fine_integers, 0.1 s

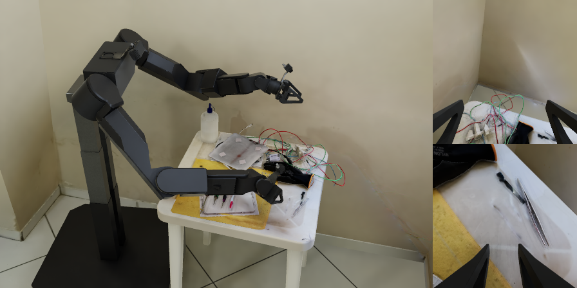R 627 -156 46, 53 36 -77, 65 -75 10, 35. L 693 167 303, 94 -9 -33, 0 -97 26, 99. Camera 550 -1547 1232, -9 82 -56, 99 11 0
62681,-15646,4650,-26268,-10288,-10043,3475,69330,16671,30261,23941,2212,16698,9940

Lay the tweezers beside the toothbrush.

65971,-16288,5053,-26525,-9128,-10162,3593,69319,16675,30253,23936,2222,16714,9940
